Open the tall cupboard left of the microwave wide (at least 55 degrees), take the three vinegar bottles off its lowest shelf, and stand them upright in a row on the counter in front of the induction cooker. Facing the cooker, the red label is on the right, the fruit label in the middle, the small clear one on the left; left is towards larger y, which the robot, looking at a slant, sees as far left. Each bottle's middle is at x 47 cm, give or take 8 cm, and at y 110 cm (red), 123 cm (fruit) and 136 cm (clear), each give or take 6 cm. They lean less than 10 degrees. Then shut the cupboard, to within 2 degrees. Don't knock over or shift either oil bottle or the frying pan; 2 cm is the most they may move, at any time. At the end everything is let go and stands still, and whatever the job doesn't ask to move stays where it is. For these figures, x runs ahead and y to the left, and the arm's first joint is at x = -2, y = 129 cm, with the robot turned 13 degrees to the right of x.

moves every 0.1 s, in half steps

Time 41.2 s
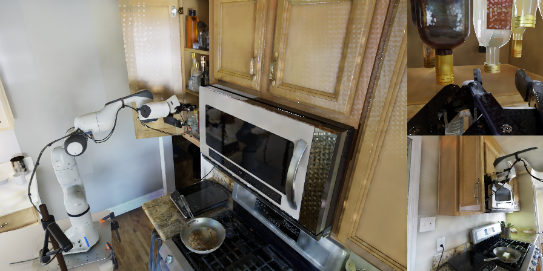C524 R484620634567516573426500567046e334642559

R548510558505490496500
R562514569505490496500
R569514573503490497500
R566510569503492495500
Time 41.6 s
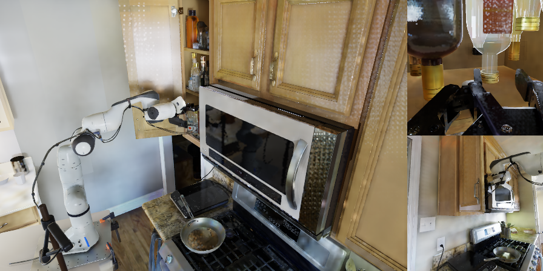C524 R490622643563513577423499564046e342644563

R555504554503494495500
R546500544503494497500
R535498537503496497500
R529496533
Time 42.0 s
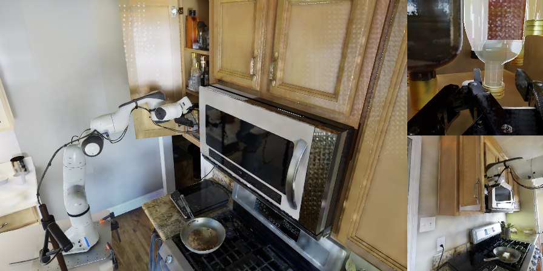C524 R496624649561512578421500562046e350648567

R526496528
R522498522
R523498518
R522500516
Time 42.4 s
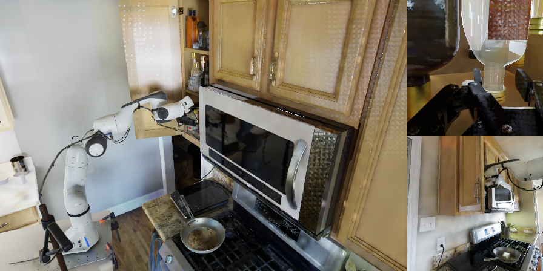C524 R498623653560511579421501561046e353650570

R522502516503500501500
R522502516
R518504511
R514502506
